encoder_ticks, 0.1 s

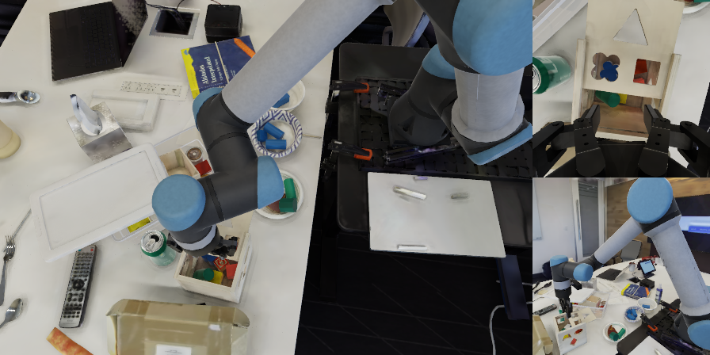R joints -155 -58 102 -133 -90 116, 488 378 191, -2 -1 -100, -100 1 2, 50. Camera 353 583 964, 3 -45 -89, -100 -7 0
288,1384,3209,538,1023,3367,50

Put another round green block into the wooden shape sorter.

181,1310,3363,546,1004,3186,50
